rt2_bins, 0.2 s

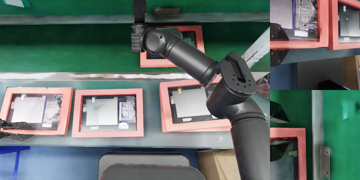R 669 7 74, 58 0 -82, 0 -100 0, 45. L 221 484 41, -1 -57 -82, -100 1 0, 19. Camera 149 1 852, 30 5 -95, 2 -100 -4

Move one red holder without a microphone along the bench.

0 128 128 128 128 128 128 149 128 128 127 126 128 128 171
